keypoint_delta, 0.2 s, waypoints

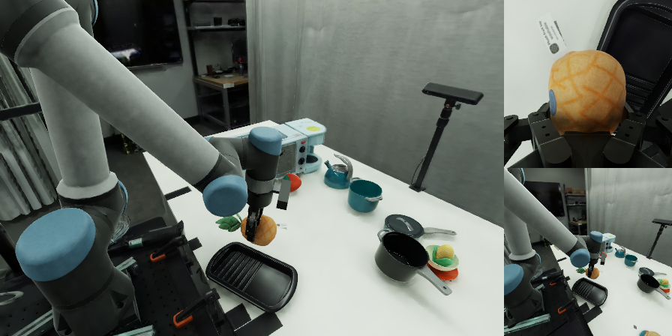R -17 507 533, -13 99 5, -23 2 -97, 69. Camera 628, -2 50 87, 100 5 0

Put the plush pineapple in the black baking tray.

R454517463495500465492497551
